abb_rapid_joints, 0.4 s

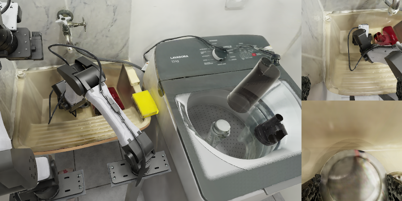R joints 30 156 80 25 19 25, 488 64 26, 69 0 -73, -3 -100 -3, 71. L joints 3 67 94 -81 5 5, 249 144 530, 58 -5 -81, -8 -100 0, 94. Camera -249 1 921, 57 -29 -77, -29 -95 14
T_ROB_R: MoveAbsJ [29.6,156.0,80.3,25.2,19.2,24.7], vmax, fine, tool0;
T_ROB_R: g_MoveTo 71.4;
T_ROB_L: MoveAbsJ [2.8,66.7,93.9,-81.4,4.5,5.2], vmax, fine, tool0;
T_ROB_L: g_MoveTo 94.0;

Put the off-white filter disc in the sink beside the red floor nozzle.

T_ROB_R: MoveAbsJ [29.1,158.2,82.7,24.8,19.1,23.0], vmax, fine, tool0;
T_ROB_R: g_MoveTo 30.6;
